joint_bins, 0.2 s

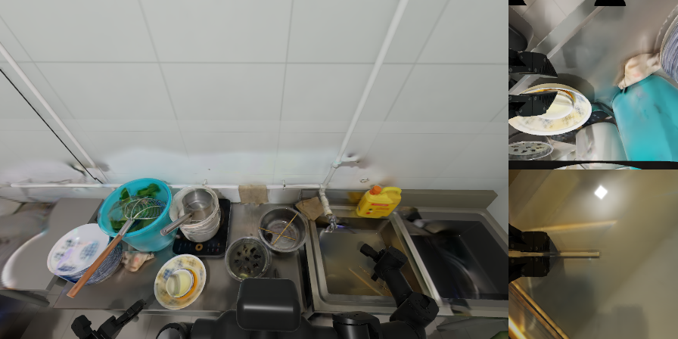R joints -22 -63 39 -62 0 36 62, 346 -636 -110, -9 -7 -99, 68 -73 -1, 5. L joints 78 18 79 -117 113 64 -9, 128 510 125, 68 -23 -70, 50 -54 67, 25. Camera -42 22 1163, 68 3 -73, 4 -100 0

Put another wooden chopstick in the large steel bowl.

134 110 122 100 119 143 135 0 128 128 128 128 128 128 128 60
